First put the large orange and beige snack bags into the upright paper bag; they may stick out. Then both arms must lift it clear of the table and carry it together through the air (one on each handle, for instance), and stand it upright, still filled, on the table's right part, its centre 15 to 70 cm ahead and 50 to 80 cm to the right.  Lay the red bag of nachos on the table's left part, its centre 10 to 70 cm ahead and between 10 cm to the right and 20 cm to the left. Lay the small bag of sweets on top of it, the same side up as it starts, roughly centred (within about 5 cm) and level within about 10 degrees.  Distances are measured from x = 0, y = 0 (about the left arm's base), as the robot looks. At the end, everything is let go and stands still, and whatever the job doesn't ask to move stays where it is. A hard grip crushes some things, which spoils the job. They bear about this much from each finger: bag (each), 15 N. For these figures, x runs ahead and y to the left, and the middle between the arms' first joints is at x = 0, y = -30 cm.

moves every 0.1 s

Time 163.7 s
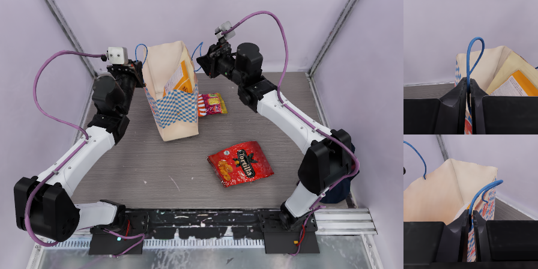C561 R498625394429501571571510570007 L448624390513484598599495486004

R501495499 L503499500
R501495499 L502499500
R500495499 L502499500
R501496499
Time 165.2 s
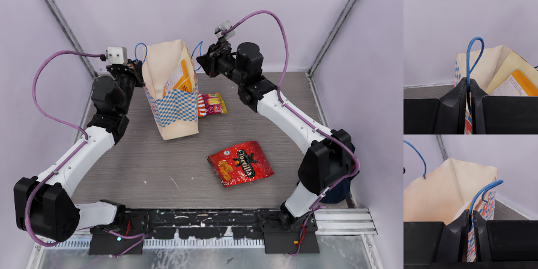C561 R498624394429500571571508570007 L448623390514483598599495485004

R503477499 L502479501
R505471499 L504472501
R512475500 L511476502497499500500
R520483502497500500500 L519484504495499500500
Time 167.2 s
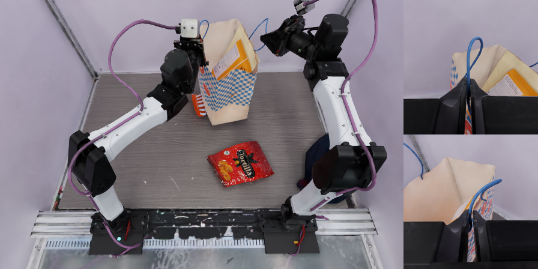C561 R551610401434502575575506566007 L501610399521481596597491477004

R542514501496499500500 L542518508495497502500
R541515502496499500500 L540519509495497502500
R540518503496499501500 L540522509495496502500
R540521505495498501500 L540524509494496503500
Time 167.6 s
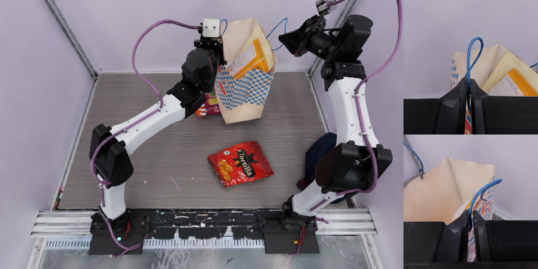C561 R566610400437501577577504563006 L515611400523480595596490475004

R538524507495497502500 L538526509494496503500
R538530508494496502500 L538531509494496504500
R537534509494496502500 L538535509494496504500
R531532508494496502500 L531533508494496504500
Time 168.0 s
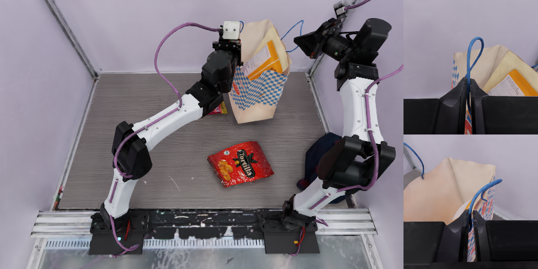C561 R579614401438502578578504562006 L528615402524479595596489474004

R528535507495496502500 L528535506494496504500
R522535506495496503500 L523536504494495504500
R519535506495496503500 L519535503494495504500
R515538505495496503500 L515538503494495504500
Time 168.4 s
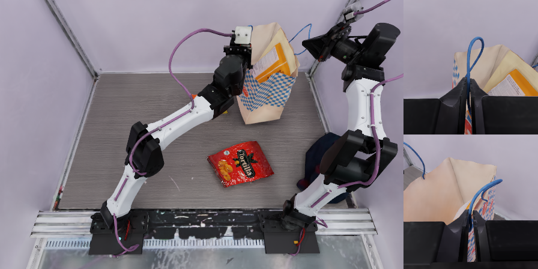C561 R586617402437502578578503563006 L535619403523479595596489474004

R512540505494497503500 L512539503494496505500
R509540505494497503500 L509538503494496505500
R508537505494497503500 L508535502494496505500
R506533504494497503500 L506532502494496504500
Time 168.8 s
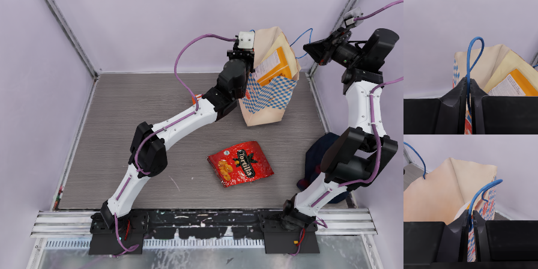C561 R588621402437502577577503563006 L538623404523480595596489474004

R505533504494497503500 L505532501494496504500
R504534504494498503500 L504533501495496504500
R504535504494498503500 L504534501495496504500
R504537504494498503500 L504535501495497504500
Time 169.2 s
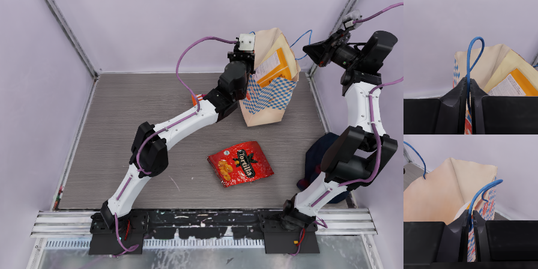C561 R588623403436501577577502564006 L538625404522480595596489475004

R504535503493498503500 L503533501495497504500
R503532503493498503500 L503531500494497504500
R503530503493498503508 L503528500494497504514
R503530503493498504500 L503528500494497504500
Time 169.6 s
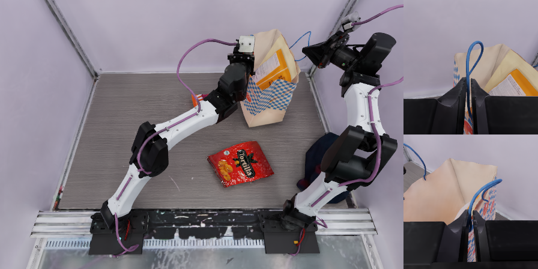C561 R588624402435501576576501565006 L538625404522480595596489475011

R504530503493499504514 L503528500494497504513
R506531505491501505514 L503530500494497505500
R506531505490501505531 L502530501494497505522
R506528505490502505521 L502528501494497505521
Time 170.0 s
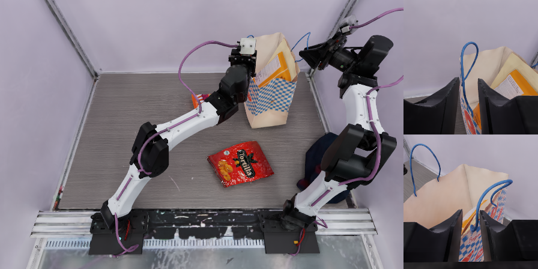C561 R588627403434501575575501566032 L539628403522481596596490476032

R505521503491502505515 L501522502495498504515
R504512501494502504500 L497515504496498503500
R502504499496502502500 L495508504498498501500
R501500499498501502500 L496502504
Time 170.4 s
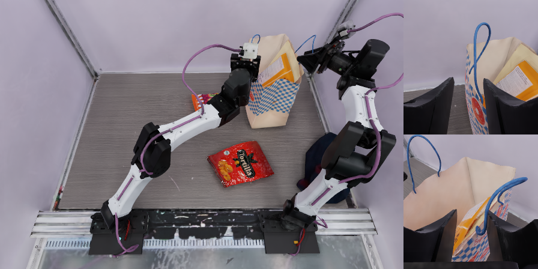C561 R589632403434503575575506565040 L540633403521485597597493477039

L497499502
L499498501
L500498501
L500498500
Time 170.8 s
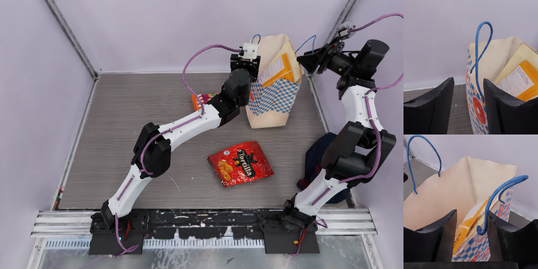C561 R589632403435504576576508565040 L539633403521485597597493478039

R500498500 L500497500
R500498500 L500498500
R500498500 L500498500
R500498500 L500498500
R500498500 L500498500
R500497500 L500498500
R499497500 L500498500
R500498500 L500498500
R500497500 L500498500
R500498500 L500498500
R500498500 L500498500
R500498500
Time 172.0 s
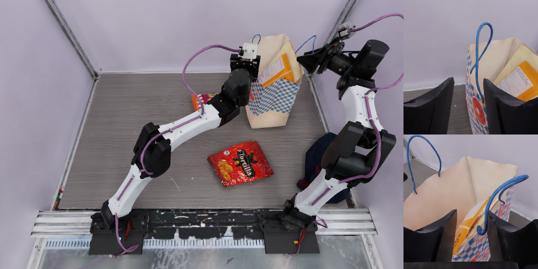C561 R589632403435503576576509565040 L539633403521485597597492478039

R500498500
R500498500
hold
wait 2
R505499494 L497502486
